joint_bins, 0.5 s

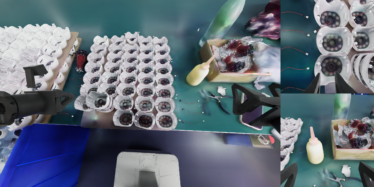R joints 32 -4 -2 127 -3 -25 1, 438 -247 191, 94 0 -35, 1 -100 2, 89. L joints -17 62 -18 -117 86 32 -31, 430 311 94, 49 -19 -85, -5 -98 19, 21. Camera 312 39 424, 40 4 -92, 4 -100 -2

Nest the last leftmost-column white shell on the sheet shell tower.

128 128 128 128 128 128 128 252 128 132 124 136 117 127 145 62
